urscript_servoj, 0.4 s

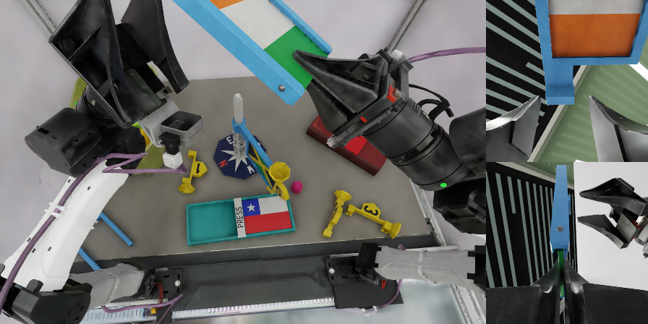R joints 62 63 93 -7 10 106, 152 -37 644, 59 72 38, -6 50 -86, 4. L joints -24 78 80 73 41 81, 215 119 674, -9 -68 73, 80 -49 -35, 60. Camera -33 32 816, 45 -3 -89, -7 -100 -1
servoj([1.0773, 1.0947, 1.6157, -0.1235, 0.1694, 1.8532]) # right
rq_move(244) # right
servoj([-0.4266, 1.3536, 1.3992, 1.2771, 0.7240, 1.4163]) # left
rq_move(83) # left

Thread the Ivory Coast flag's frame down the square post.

servoj([1.0742, 1.0947, 1.6157, -0.1235, 0.1661, 1.8533]) # right
rq_move(255) # right
servoj([-0.4685, 1.3602, 1.4447, 1.2215, 0.7022, 1.4647]) # left
rq_move(82) # left
